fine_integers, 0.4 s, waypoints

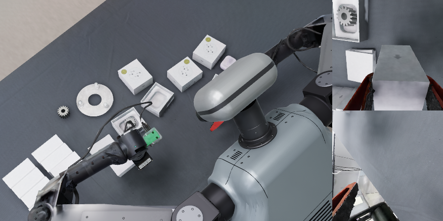R 229 -93 101, -4 79 -61, 33 -57 -76, 91. L 309 183 151, 21 -13 -97, -98 2 -21, 46. Camera -81 399 1390, 32 -28 -90, -66 -75 0
22882,-9329,10094,-21962,-3926,-1373,9127,30934,18273,15110,-21220,22057,-3689,4618

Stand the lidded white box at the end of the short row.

22875,-9327,10085,-21965,-3924,-1370,9160,35723,28359,11308,-22268,21772,-714,2
